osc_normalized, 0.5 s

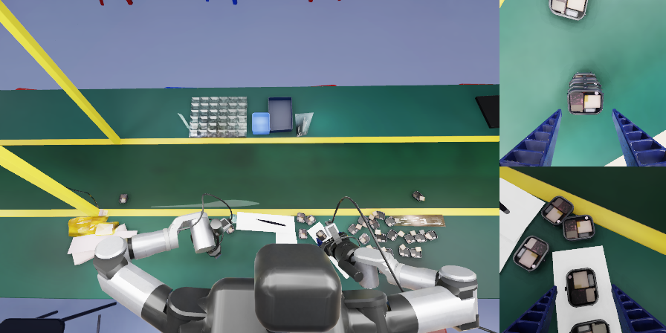R 291 -249 33, 57 30 -77, 48 -88 0, 63. L 233 233 79, -1 0 -100, -71 -70 0, 60. Camera 53 45 1259, 42 2 -91, 0 -100 -2

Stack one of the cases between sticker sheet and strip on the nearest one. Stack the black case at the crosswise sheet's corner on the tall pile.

[0.215, 0.215, 0.070, -0.178, 0.238, 0.393, -0.23, 0.290, -0.206, 0.040, -0.001, 0.005, -0.182, -0.15]
